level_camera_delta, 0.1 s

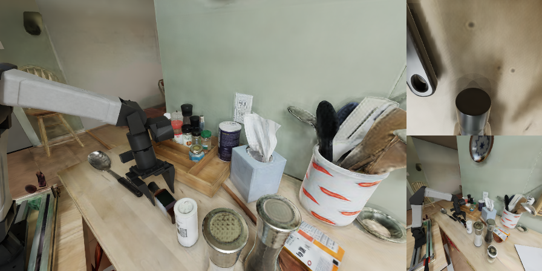R -119 382 336, 18 96 -19, 72 0 69, 62. Camera 414, 0 48 88, 100 1 0

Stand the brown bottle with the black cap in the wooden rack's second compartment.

R500508499500501502499
